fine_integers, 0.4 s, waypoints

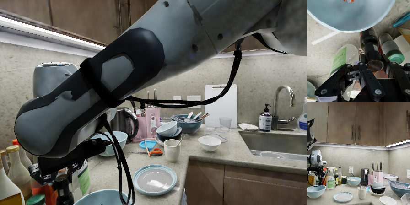R 658 457 296, 31 5 -95, -17 99 0, 36. Camera 172 470 585, 79 -59 -16, -60 -80 -4
65826,45731,29640,-2426,28174,363,3567

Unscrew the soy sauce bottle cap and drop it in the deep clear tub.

65962,44904,38894,-2019,28235,297,0
